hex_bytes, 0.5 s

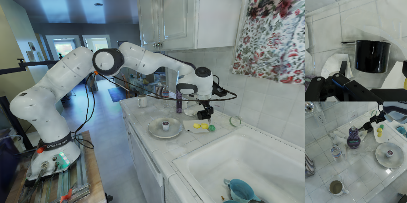R 319 389 743, 28 82 50, 31 41 -86, 88. Camera 486, -3 38 92, 100 7 0

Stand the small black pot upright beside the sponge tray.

7FE80A7FC7F980780A000
